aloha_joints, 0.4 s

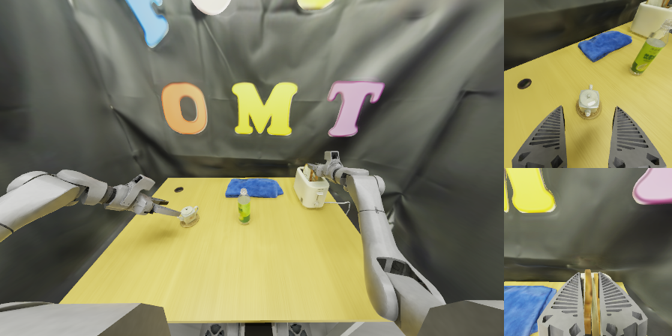R joints -54 -10 12 -103 0 -49 18, 626 -341 234, 94 5 -34, 5 -100 0, 35. L joints 86 66 -21 -104 -31 46 -52, 372 398 142, 50 -40 -77, -62 -79 0, 103. Base. Camera -118 26 648, 86 -1 -50, -1 -100 1
[1.505, 1.156, -0.359, -1.812, -0.539, 0.811, -0.908, 0.86, -0.944, -0.168, 0.209, -1.791, -0.003, -0.860, 0.319, 0.29, 0.000, 0.000, 0.000]

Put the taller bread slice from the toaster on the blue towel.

[1.505, 1.156, -0.359, -1.812, -0.539, 0.811, -0.908, 0.87, -0.919, -0.168, 0.201, -1.716, -0.003, -0.807, 0.318, 0.30, 0.000, 0.000, 0.001]
